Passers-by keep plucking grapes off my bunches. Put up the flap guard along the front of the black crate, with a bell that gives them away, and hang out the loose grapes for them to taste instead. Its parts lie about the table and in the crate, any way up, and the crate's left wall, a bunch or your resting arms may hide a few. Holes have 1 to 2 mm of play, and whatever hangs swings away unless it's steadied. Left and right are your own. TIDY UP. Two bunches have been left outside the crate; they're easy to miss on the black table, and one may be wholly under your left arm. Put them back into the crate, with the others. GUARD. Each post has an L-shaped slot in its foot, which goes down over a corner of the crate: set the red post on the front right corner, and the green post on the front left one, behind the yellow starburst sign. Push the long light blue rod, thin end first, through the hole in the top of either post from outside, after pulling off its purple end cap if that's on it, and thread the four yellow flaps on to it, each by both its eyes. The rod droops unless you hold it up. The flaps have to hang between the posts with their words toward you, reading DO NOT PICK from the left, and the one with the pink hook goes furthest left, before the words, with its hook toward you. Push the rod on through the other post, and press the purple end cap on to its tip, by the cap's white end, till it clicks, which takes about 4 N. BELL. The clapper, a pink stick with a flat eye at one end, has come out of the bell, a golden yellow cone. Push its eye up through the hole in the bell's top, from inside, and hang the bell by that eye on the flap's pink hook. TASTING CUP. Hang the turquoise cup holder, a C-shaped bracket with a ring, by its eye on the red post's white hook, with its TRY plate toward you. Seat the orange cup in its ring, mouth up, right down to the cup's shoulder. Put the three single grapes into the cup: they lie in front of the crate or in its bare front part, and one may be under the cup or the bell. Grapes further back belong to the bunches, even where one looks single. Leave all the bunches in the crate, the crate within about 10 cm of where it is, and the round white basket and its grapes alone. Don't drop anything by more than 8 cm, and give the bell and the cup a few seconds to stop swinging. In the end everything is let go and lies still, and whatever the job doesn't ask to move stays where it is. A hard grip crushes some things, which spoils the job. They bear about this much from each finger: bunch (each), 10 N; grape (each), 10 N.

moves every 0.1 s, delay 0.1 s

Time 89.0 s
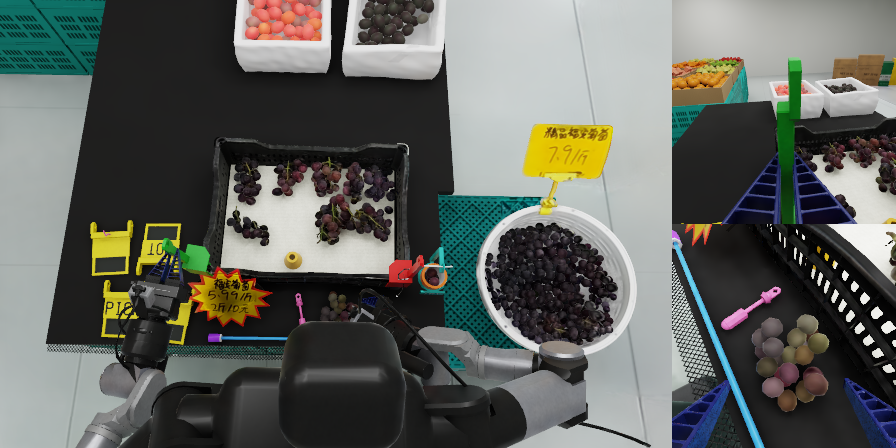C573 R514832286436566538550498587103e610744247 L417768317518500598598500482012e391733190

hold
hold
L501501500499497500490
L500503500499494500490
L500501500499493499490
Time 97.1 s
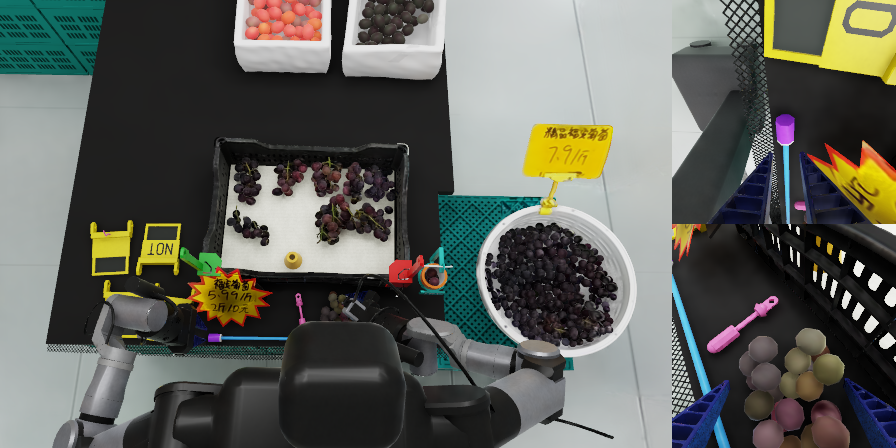C573 R505841292430561537552509585103e602754248 L420834275525596492501508600026e392755217

R496506503
R498504502
R499502501499500500495
R499502500499500500495
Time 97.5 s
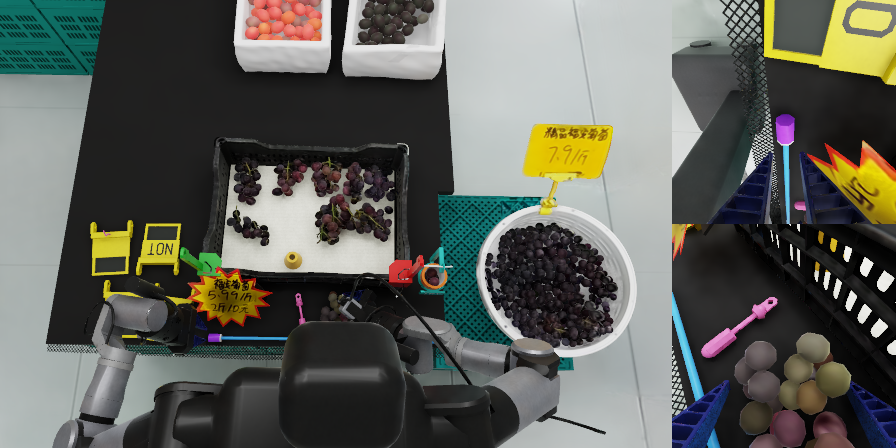C573 R503843293430561537552509585101e600755249 L420834275525596492501508600026e392755217

R499501500500500500494
R499501500500500500494
R499502500500500500494
R499502501500500500494
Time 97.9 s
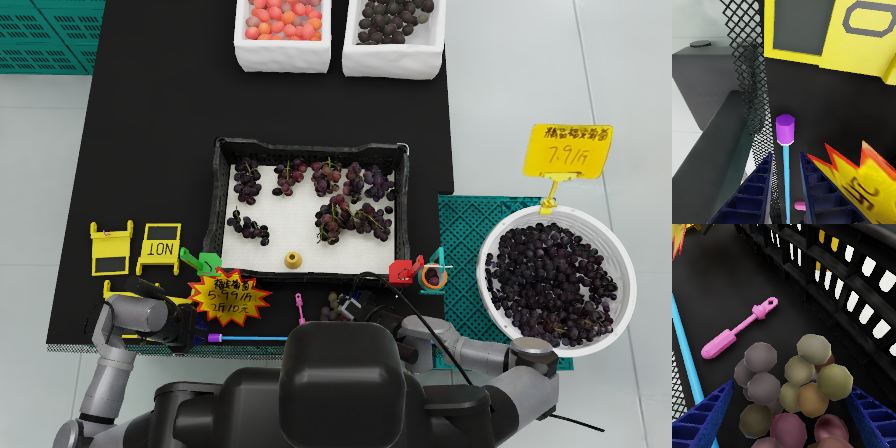C573 R503843293430561537552509585094e600755250 L420834275525596492501508600026e392755217

R499501501500500500494
R499501501500500500494
R499501501500500500494
R499501500500500500494
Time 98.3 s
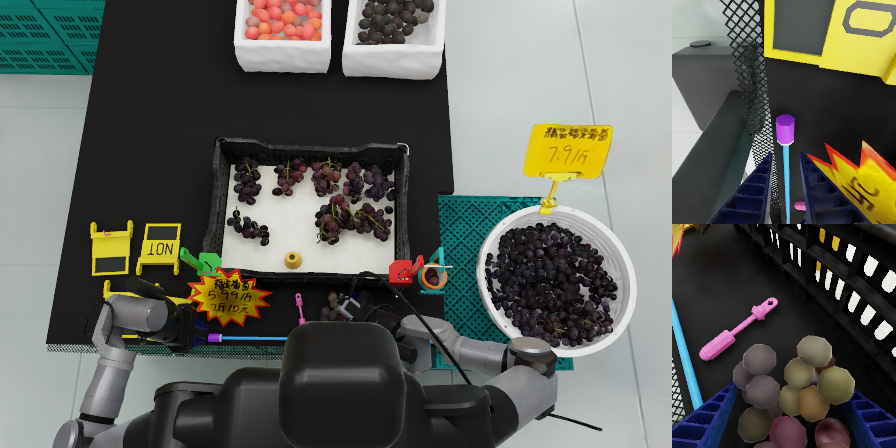C573 R502843293430561537552509585086e599756250 L420834275525596492501508600026e392755217

R499501500500500500494
R499501500500500500494
R500502501500500500494
R500502501500500500494
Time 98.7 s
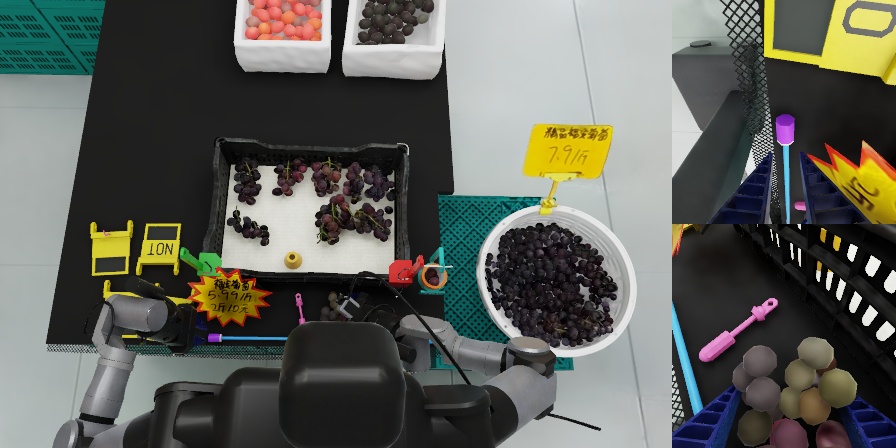C573 R502844294430561537552509585077e599756250 L420834275525596492501508600026e392755217

R500501501500500500494
R500500500500500500494
R500500500500500500494
R500500500500500500494
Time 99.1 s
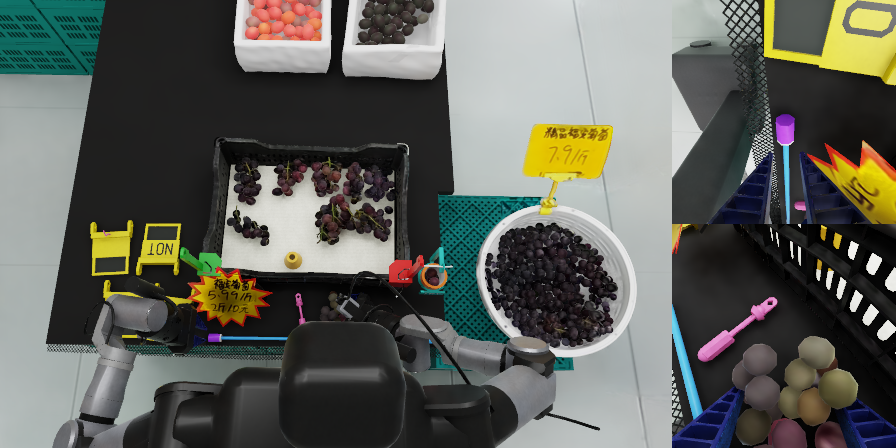C573 R502844294430561537552509585073e599756250 L420834275525596492501508600026e392755217

R500500500500500500494
R500500500500500500495
R501492499500500500507
R501484499
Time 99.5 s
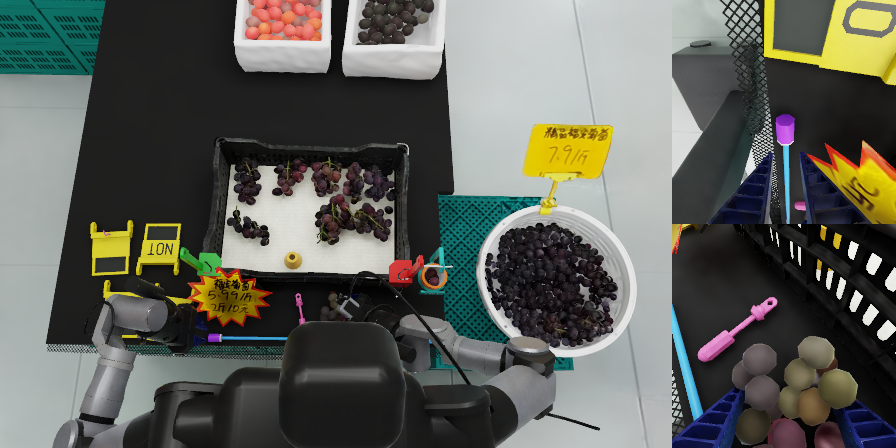C573 R502844294430561537552509585071e599756250 L420834275525596492501508600026e392755217

R501473497
R502466496
R501478497
R498492498
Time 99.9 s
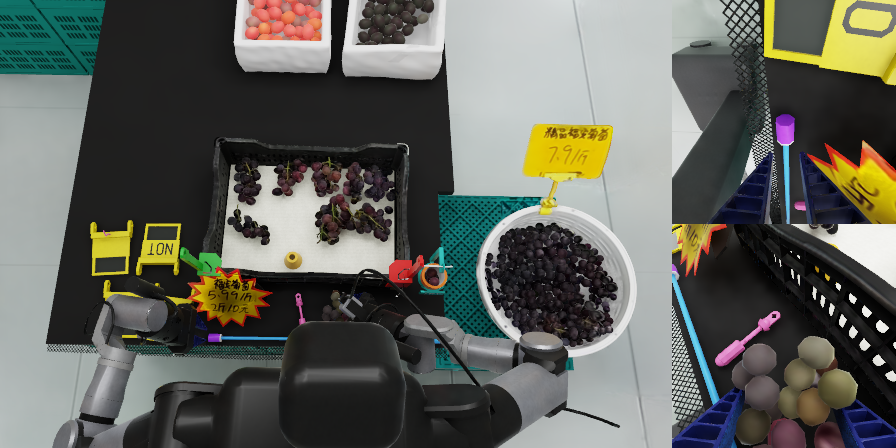C573 R503834293430561537552509585071e604750252 L420834275525596492501508600026e392755217

hold
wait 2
R501480497
R504461495
R492450503500499502500
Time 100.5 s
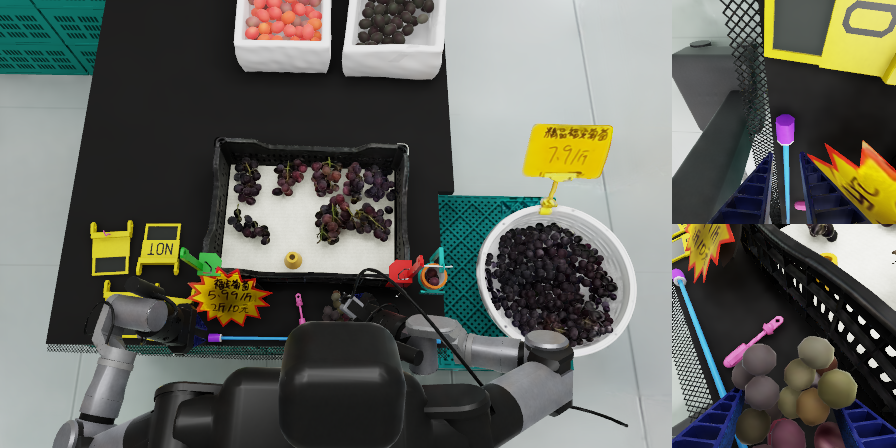C573 R504828292430561537553509584071e605747253 L420834275525596492501508600026e392755217

R480450508499499503500
R473458524499501503500
R472468536498502502500e482491535
R472480547498504499500
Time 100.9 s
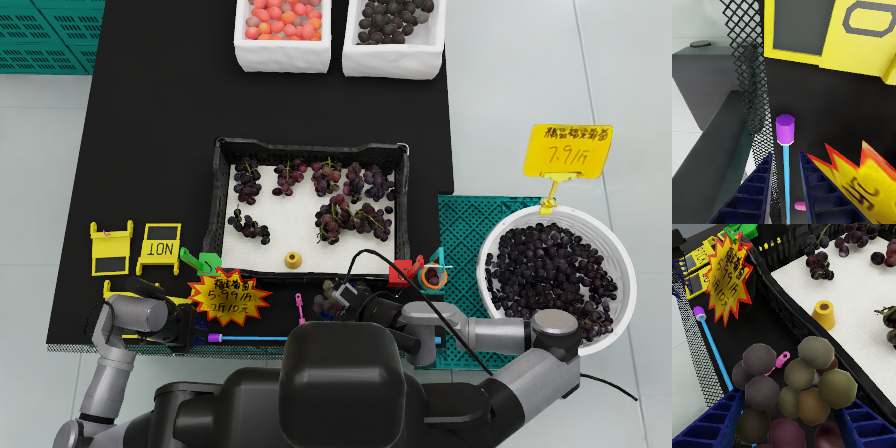C573 R496811297429560535553514583071e605739263 L420834275525596492501508600026e392755217

R474487554498507498500
R476492555498510497500
R478495556498512495500
R477495555500516496500
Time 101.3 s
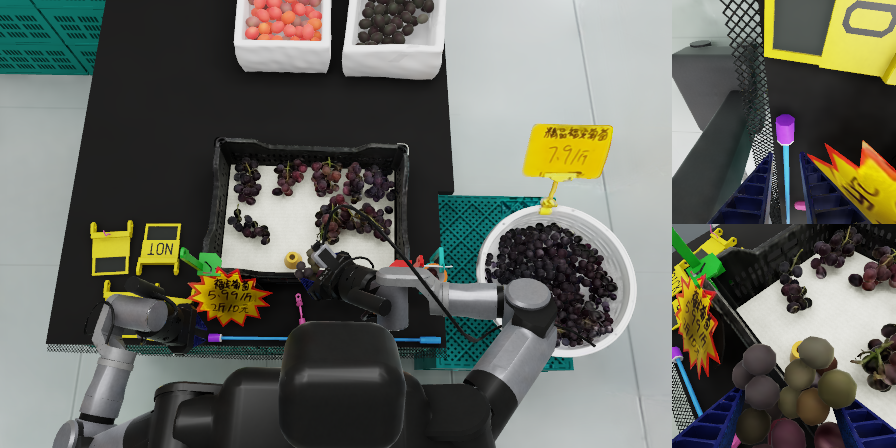C573 R486808317435565540563516576071e592738277 L420834275525596492501508600026e392755217

R478494555503519497500e456522512
R477502552505518500500e455530503
R478510551506517502500
R480520545505515500500
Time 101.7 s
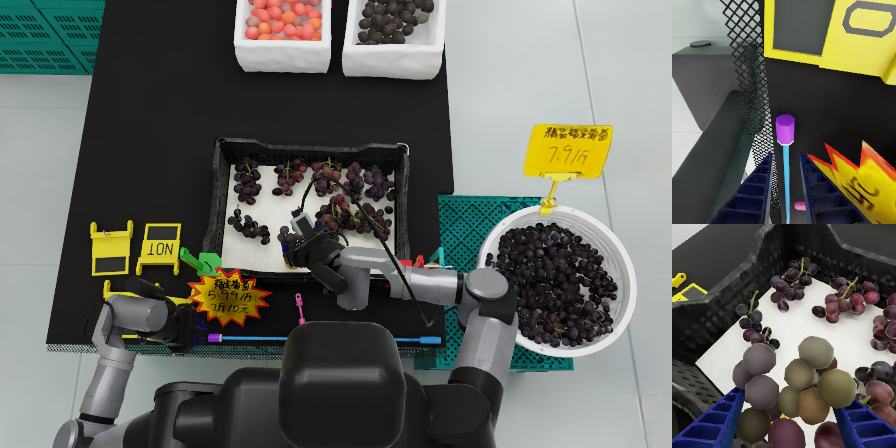C573 R476807339449564558580511559071e573745283 L420834275525596492501508600026e392755217

R479523539504513500500
R489531522501508500500
R500539507
R505544501
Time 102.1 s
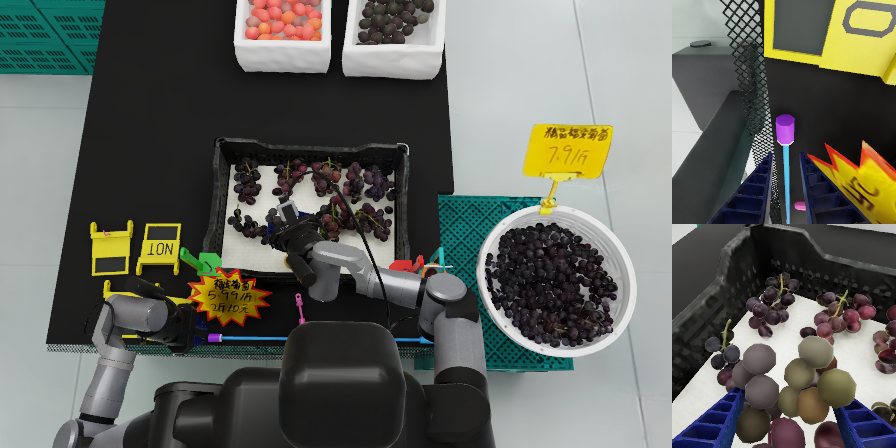C573 R469817351457560567587510548071e557753281 L420834275525596492501508600026e392755217

R503543499
R503534500
R503526500
R502518501
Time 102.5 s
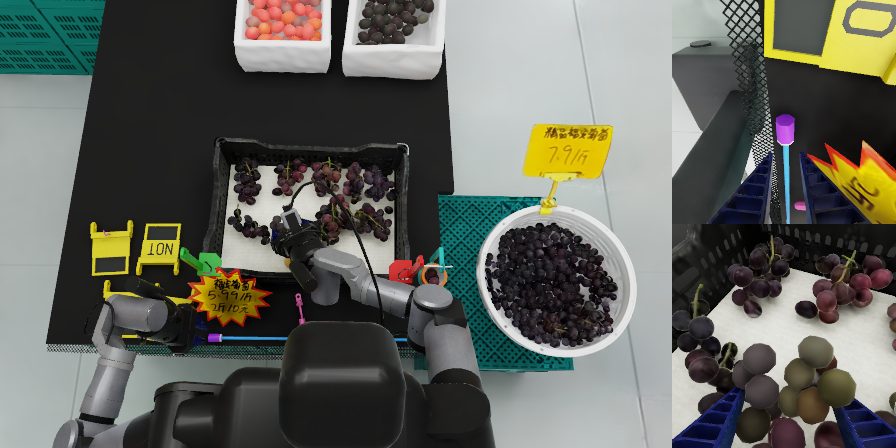C573 R470832351457561567588509547071e552758277 L420834275525596492501508600026e392755217

R502517500
R502510500
R501504500
hold
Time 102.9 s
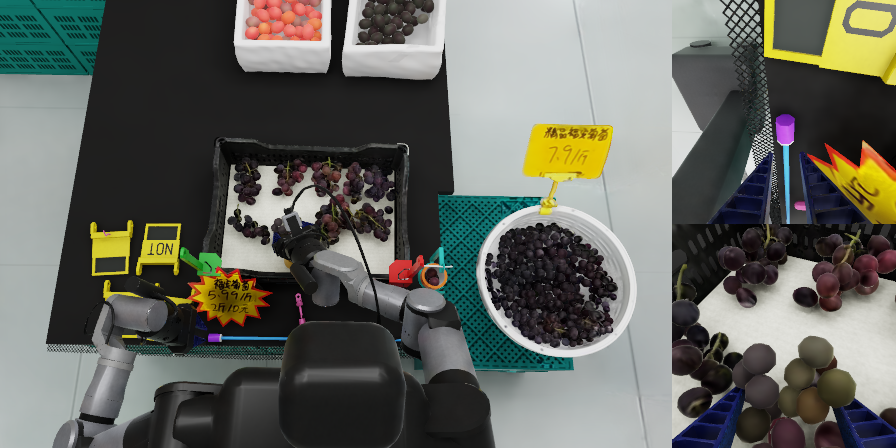C573 R470837351458561567588509547071e549759275 L420834275525596492501508600026e392755217

hold
hold
hold
R500500500501500500518
R500499500501500500518
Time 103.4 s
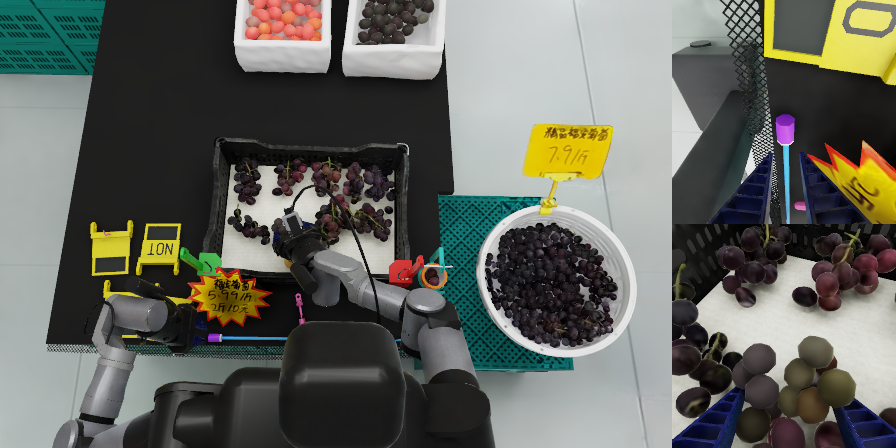C573 R470837352458561567588509547074e549760275 L420834275525596492501508600026e392755217

R500501499500500500512
hold
R502501501
hold
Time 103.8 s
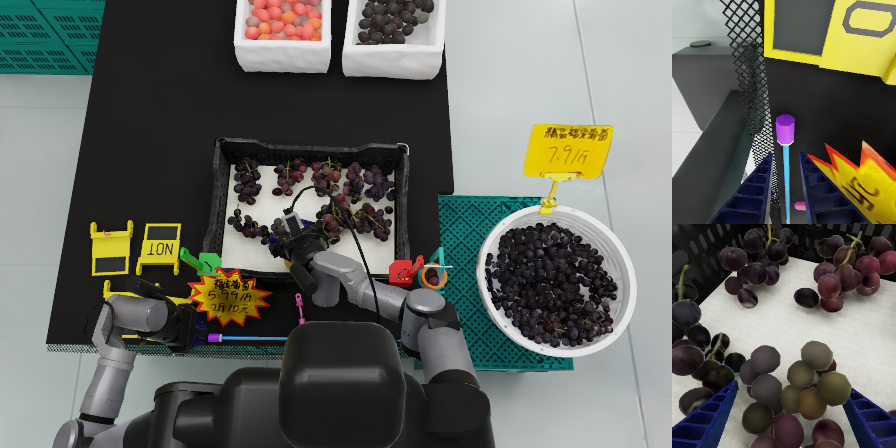C573 R470837351458561567588509547088e550760275 L420834275525596492501508600026e392755217

hold
R508489488
R516479477
R516473469
R513472467499498502500
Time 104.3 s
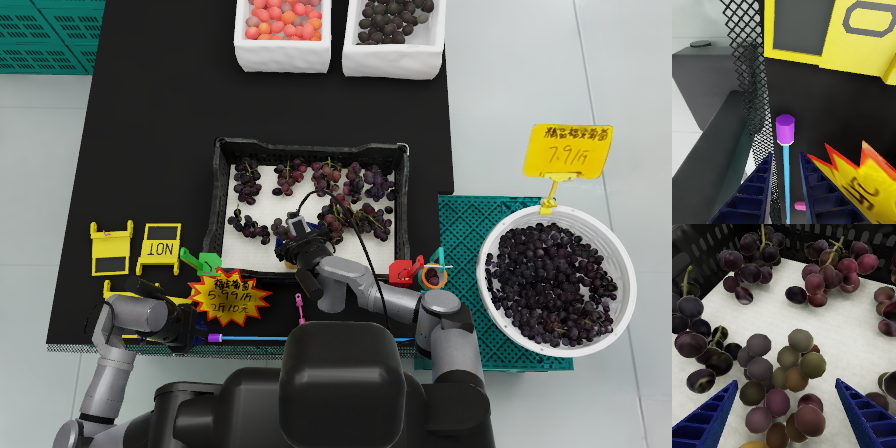C573 R475832346459561568588508546088e560759274 L420834275525596492501508600026e392755217

R524470464490496509500
R535469462482494516500
R541464465477498513500
R537463462473500509500
